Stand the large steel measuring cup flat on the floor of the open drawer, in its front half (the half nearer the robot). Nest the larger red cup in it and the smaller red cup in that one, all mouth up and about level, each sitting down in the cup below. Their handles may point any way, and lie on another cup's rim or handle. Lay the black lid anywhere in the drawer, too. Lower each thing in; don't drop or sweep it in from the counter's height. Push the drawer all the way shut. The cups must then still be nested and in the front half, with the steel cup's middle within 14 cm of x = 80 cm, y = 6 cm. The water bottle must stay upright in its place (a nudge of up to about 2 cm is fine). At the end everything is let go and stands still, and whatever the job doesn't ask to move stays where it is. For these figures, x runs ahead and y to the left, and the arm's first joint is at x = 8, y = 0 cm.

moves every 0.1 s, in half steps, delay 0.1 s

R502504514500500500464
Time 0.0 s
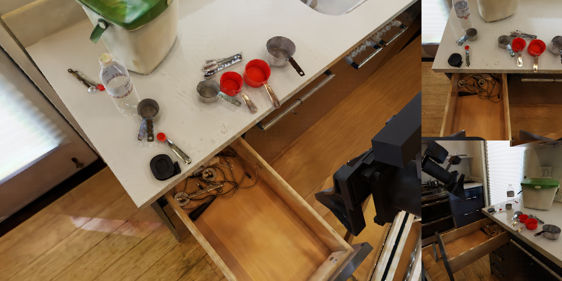C563 R548599281450566556575500567074

R504506527500502502464
R505514551500502502479
R506526574
R504530557
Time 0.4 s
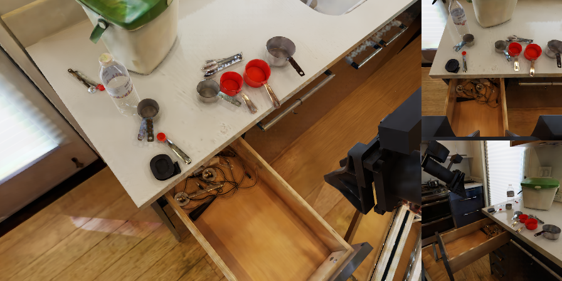C563 R549599288450563559577501564039

R504534557498498498500
R501526565502498500500
R505532579502500500500
R509540582498500500500
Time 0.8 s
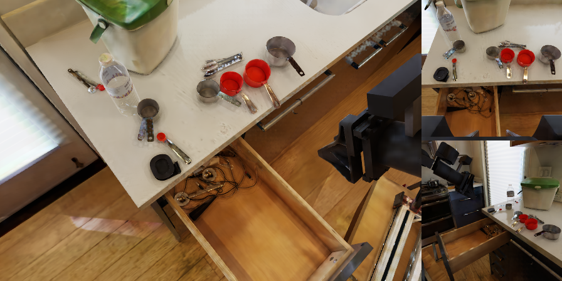C563 R549601300450561561578501562037

R507540582498500500500
R507536582500500500500
R505534583502500500500
R507536584500502500500
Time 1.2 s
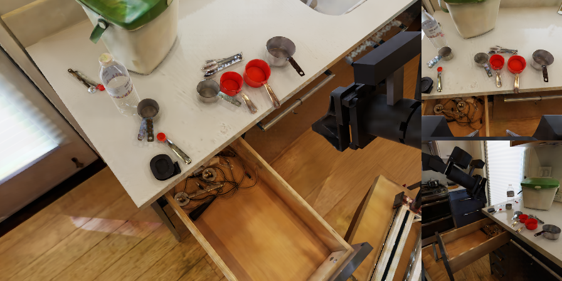C563 R550605312451559564580501560037

R509538584500502500500
R509540584500502500500
R510542584500502500500
R509542584500502502500
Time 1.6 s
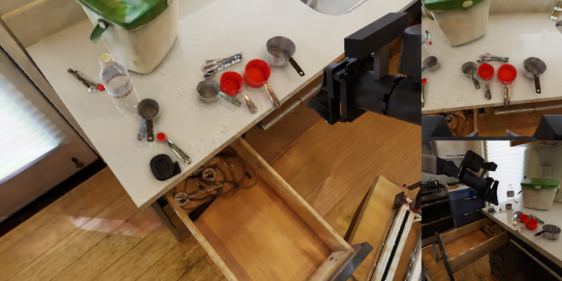C563 R551608328452556568582501557037

R510542584500504502500
R510544584500504502500
R510544584500504500500
R510546586500504500500
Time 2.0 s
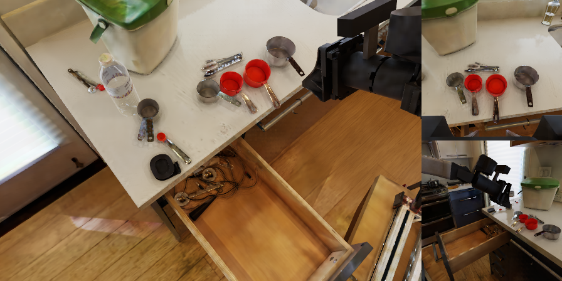C563 R553611343453553571584501554037

R510548586500504500500
R512550587500504502500
R512552585500504502500
R512552585500504502500
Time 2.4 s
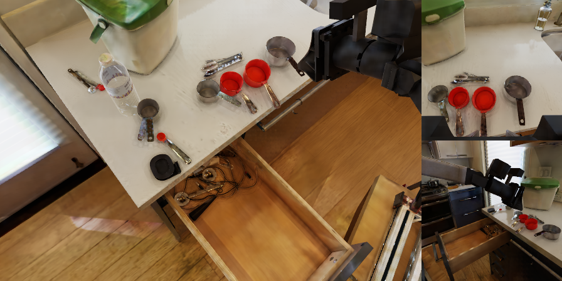C563 R554614357455549574586500552037

R512554585500504502500
R512556585500504502500
R513560583498506502500
R513562579498506502500
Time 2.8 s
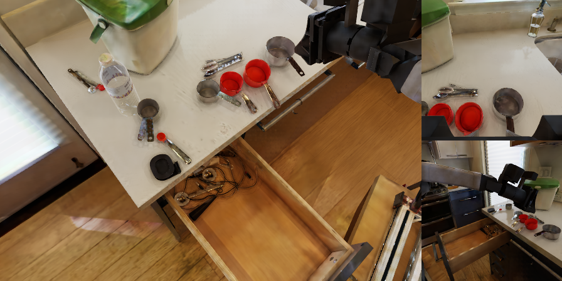C563 R555617372456545578587499549037

R514572573496506501500
R515580567494506501500
R517580555492506501500
R515586536492504501500
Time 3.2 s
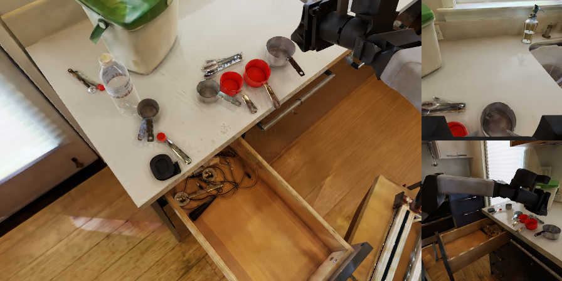C563 R555620383457542580588499547037

R513584522492504501500
R510580516492504501500
R508574513492504501500
R509570511492502501500
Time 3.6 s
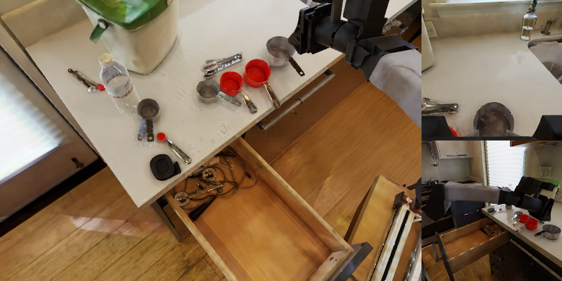C563 R556627387458542581589499546037

R511564510492502499500
R511562508492502499500
R511560506494502499500
R512564504494502499500
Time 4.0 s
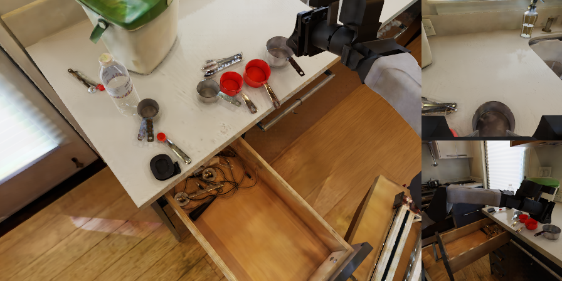C563 R555629388458541581589499546037

R514572500490504499500
R515582494484502498500
R515584492484502498500
R515582494484502498500
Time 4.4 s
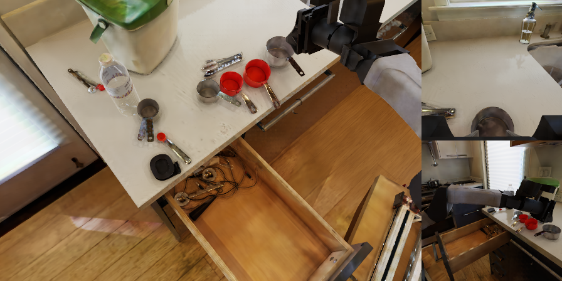C563 R555628389458538582589499546037

R515582492484502498500
R513582492484502498500
R513582492482502498500
R511574491484502498500
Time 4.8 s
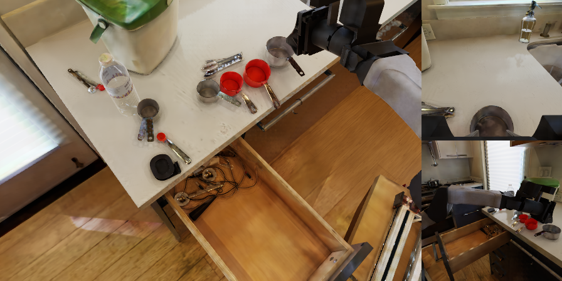C563 R556631389458540582589499546037

R507552493488502498500
R503524494
hold
R498490500
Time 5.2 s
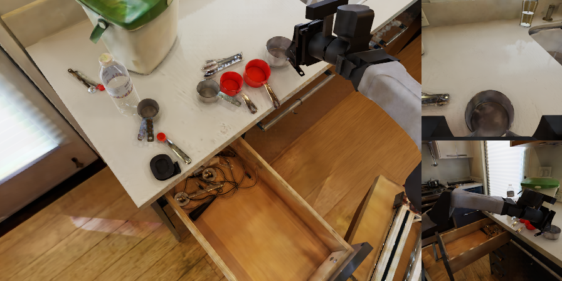C563 R557639388459545580589501545037

R498490500
R498490500
R498490500
R498490502
R498490502
R498488502
R498488502
R498488502
R498488502
R498488502
R498488502
R500488502
R500488502
R500490502
R501498496500498498500
R501506490494498497500
R502516482491498495500
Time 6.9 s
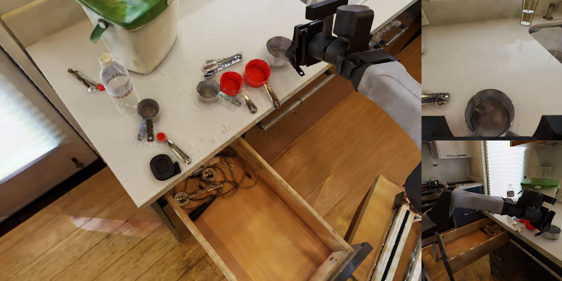C563 R557640388459546579589501545037

R505522478487498492500
R507518481489498492500
R508514485491496493500
R505504493497496494500
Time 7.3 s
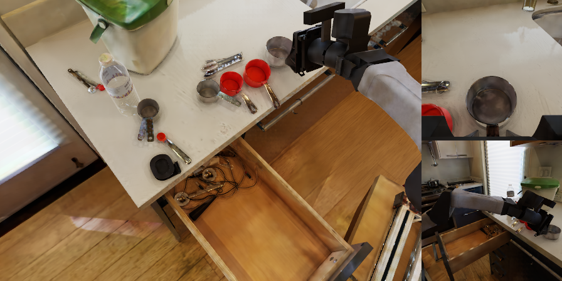C563 R558645384461554574589503545037

R503500496501496494500
R502494500503498496463
R502494500503498496463
R502494500503498496478
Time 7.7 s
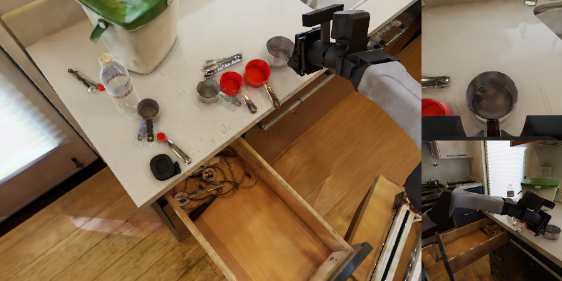C563 R558645383461555574589503545015

R502494500503498496486
R502494500503498496486
R502494500502498498486
R502462502506498501490
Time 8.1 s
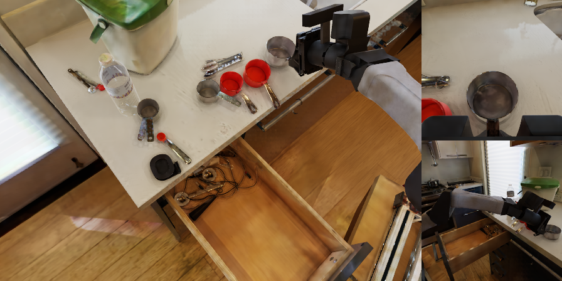C563 R558645383461555574589503546015

R499430504512500504490
R500410500512502504490
R502392498513502506490
R508384483513504506490
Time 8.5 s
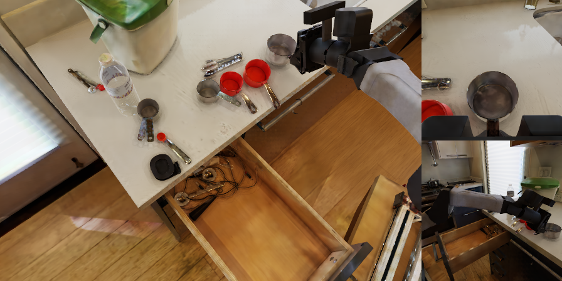C563 R559641383460554574589502546015

R515388468513506506490
R517408452511506506490
R520426440511508508490
R514448427509506507490
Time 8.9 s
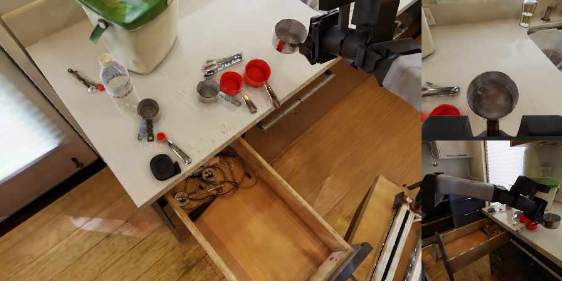C563 R560627378460548578589500546015

R507464418507506507490
R501476437503504506490
R497482437503504506490
R488484430505502507490
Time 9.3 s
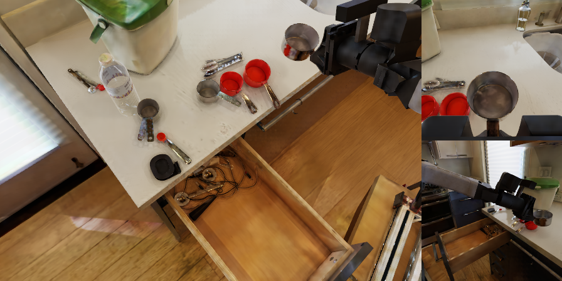C563 R563622365461545581590499544015

R484488425503500506490
R480492425503500506490
R478498424503498506490
R477508418501498506490
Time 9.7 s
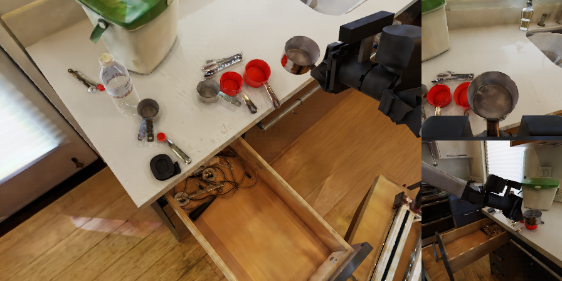C563 R561623352460543581589499545015

R481506445501500506490
R479510445501500506490
R480514441501500506490
R476520424499498506490
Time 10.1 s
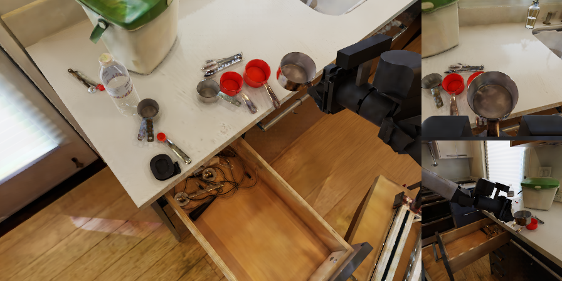C563 R558627342458543580588499547015

R479512447
R479512447499498504490
R478516442499498504490
R474524426
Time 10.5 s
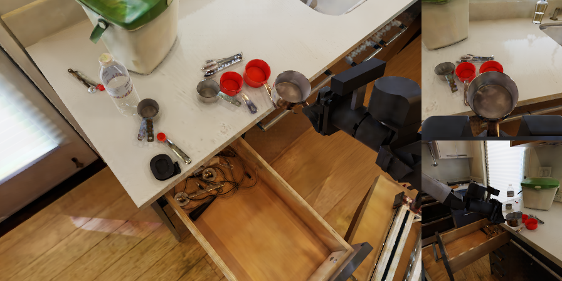C563 R556630333456543579587499549015

R477516446
R481520447497500506490
R481520445499500506490
R477528430499498504490
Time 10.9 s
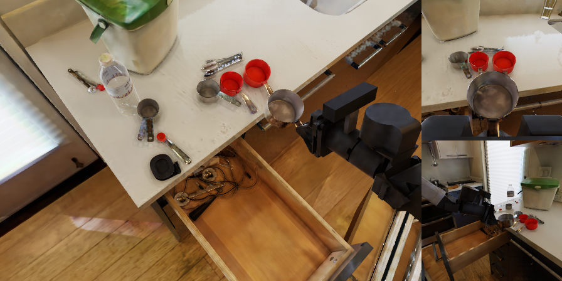C563 R552635322454544577586499552015

R479522447
R481526447497500504490
R482526443497500504490
R477532430
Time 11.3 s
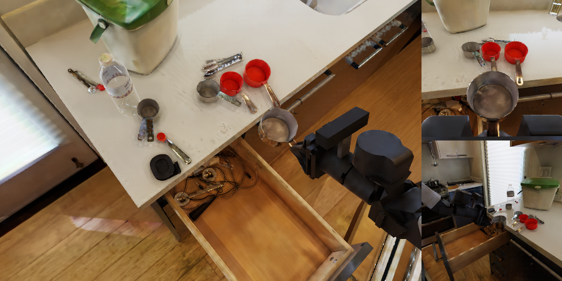C563 R548639313452544575584498555015

R481524447
R485528449495502503490
R487530448497502504490
R483538435495500503490
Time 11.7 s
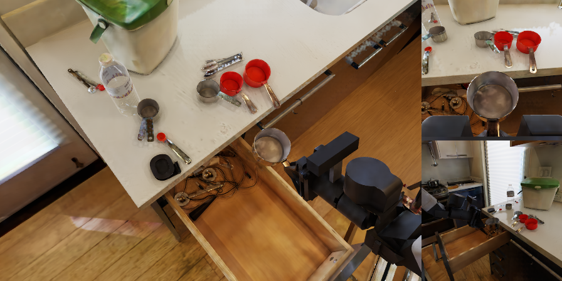C563 R545644303450546574582498557015

R487534448495502503490
R489538450494504503490
R491544450496506501490
R489560436492504499490
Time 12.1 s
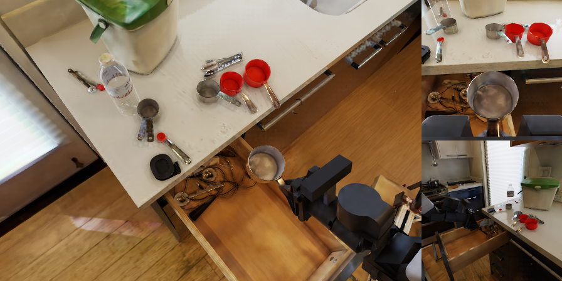C563 R541649293448544573581499559015

R497560447488504496490
R505572448486506496490
R505572450490508497490
R502586440488508496490
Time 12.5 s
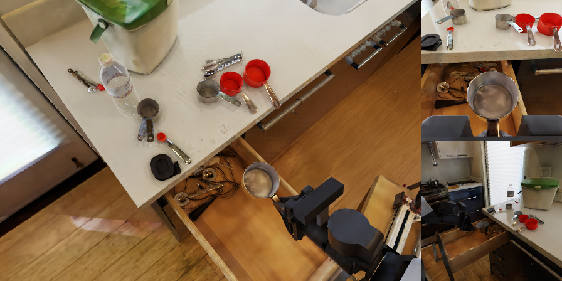C563 R539655286447546571580499560015

R509576449487508494490
R514578458487510494490
R513574465490510497490
R513580463488510496490
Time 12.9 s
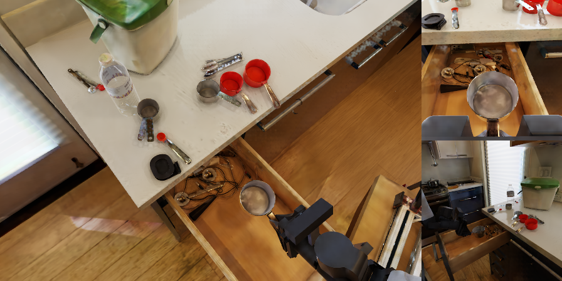C563 R538666278448549570580500559015

R519574464487508494490
R515560478490508497490
R510550487494508499490
R510548489494506499490
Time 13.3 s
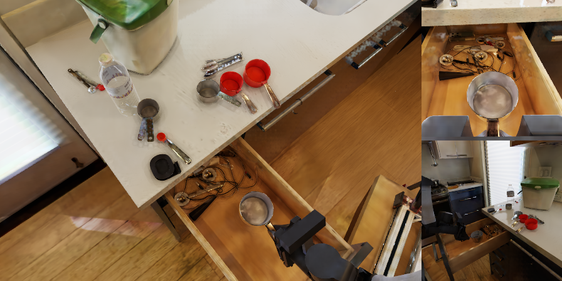C563 R540675274451552569581500558015

R508542489494506497490
R505534493496506499490
R501526496
R498526498
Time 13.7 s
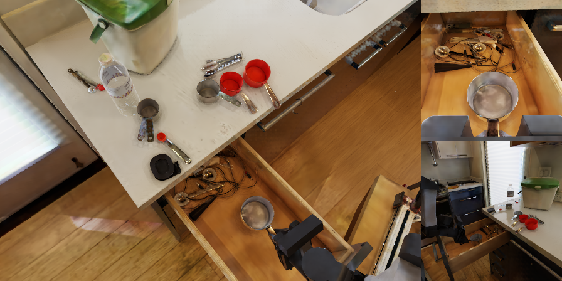C563 R541679273452554569582499557015

R498526498
R496528499
R496524499
R496518499
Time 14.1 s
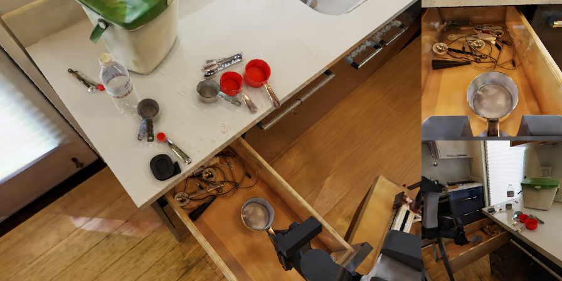C563 R541682273453554569582499557015

R496514499
R494510499
R496512499
R496512499
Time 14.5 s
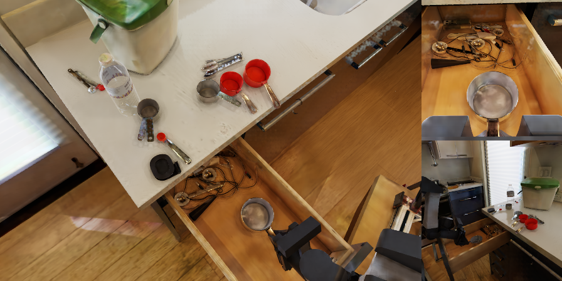C563 R541683273453554569582499557015

R498510500
R498506498
R503506496
R503506496
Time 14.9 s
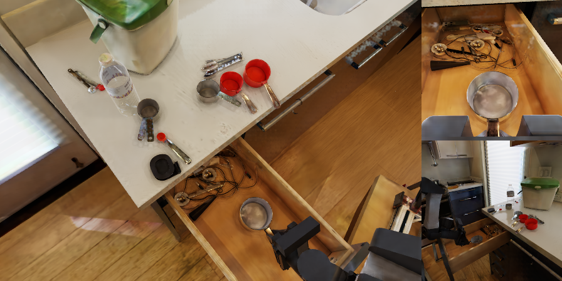C563 R540683273453553570583500556015

R502506498
R502504498
R503504496
R503504496
R503504496
R503504496
R502504498
R503504496
R503504496
R502504498
R502504498
R502504498
R502502498
R502502498
R502502498
R502502498
R502502498498500498518
R502502498498500498518
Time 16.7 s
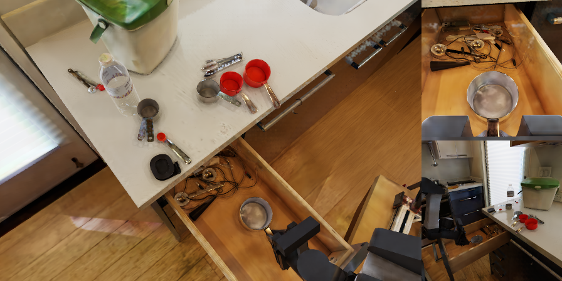C563 R540683273453554570583501555015

R502500500498500500517
R491486507503500506500
R491484507505500507500
R493486507503500505500
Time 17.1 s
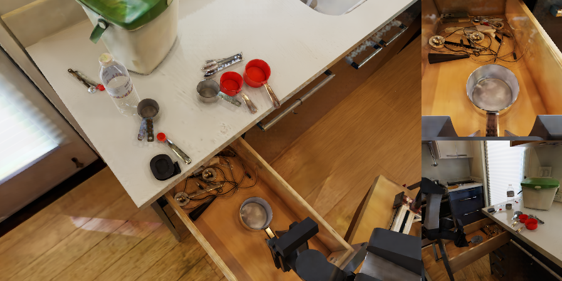C563 R541685272454556568583500556032

R497492504
R491480509505498505500
R484466514509498507500
R484450512509498507500
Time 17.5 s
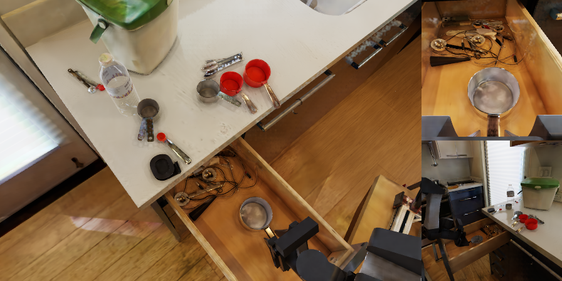C563 R540684273453555569582500557032

R486440510509498507500
R494426515507500505500
R503420523506502503500
R502414559507502505506
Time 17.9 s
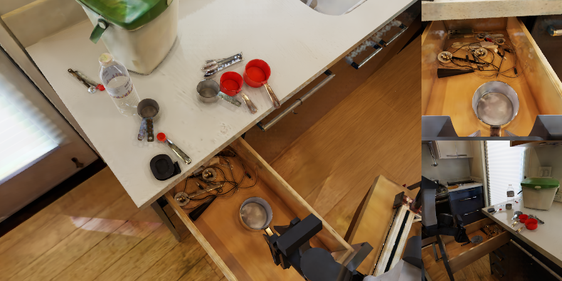C563 R539676274451552570582500557032

R501416591509502507506
R496432600509500507500
R485438595509496507500
R482444584509494507500
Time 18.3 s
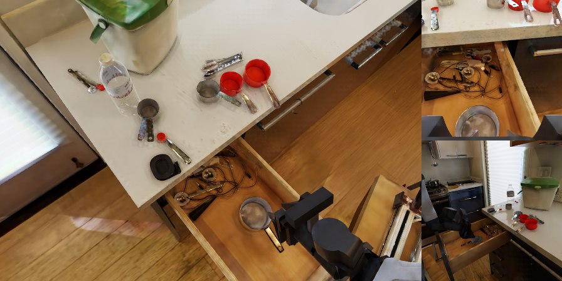C563 R541665289454549573584500553038

R486446585509494507500
R488444589509496507500
R490442589509496507500
R490444589509496507500
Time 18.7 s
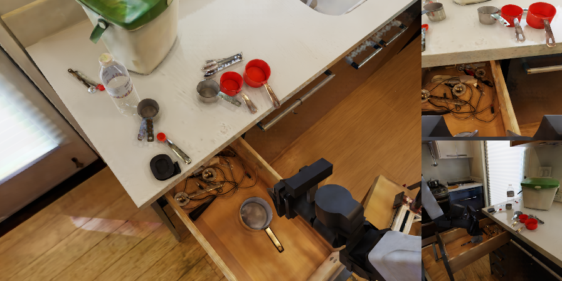C563 R540659302452547574584500554038

R492450590507496505500
R492458588507496505500
R494464588506496503500
R496478584
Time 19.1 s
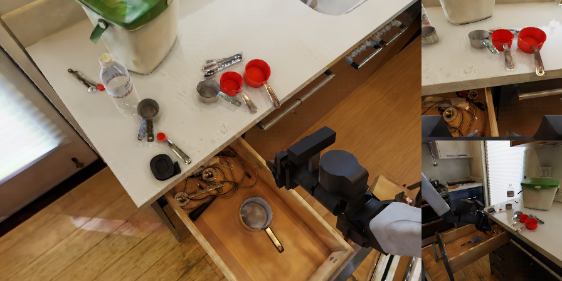C563 R540651316451542576584501554038

R499482583502498500500
R498478587
R498478587504498503500
R500478587
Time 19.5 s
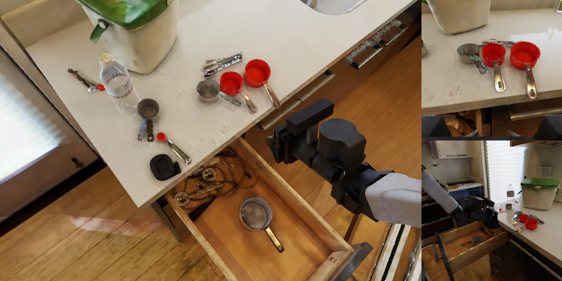C563 R539647328450541576584501554038

R500480587504498503500
R500480589
R498480587504498503500
R498480587
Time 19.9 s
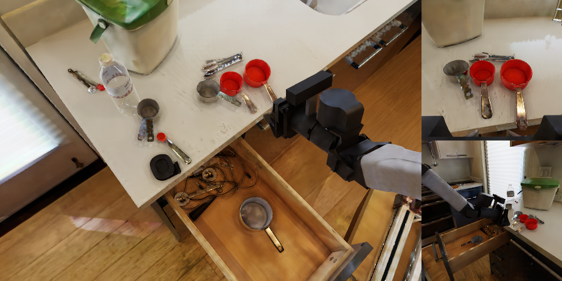C563 R539642344449539577584501555038

R500480589504500503500
R500482587
R501484579504500503500
R503488569
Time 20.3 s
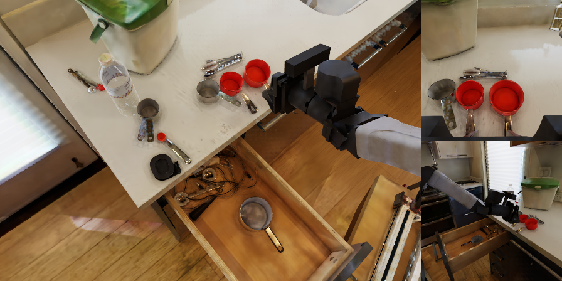C563 R538638355449537578584501555038

R502492557
R504500543
R505510535502500500500
R506520531
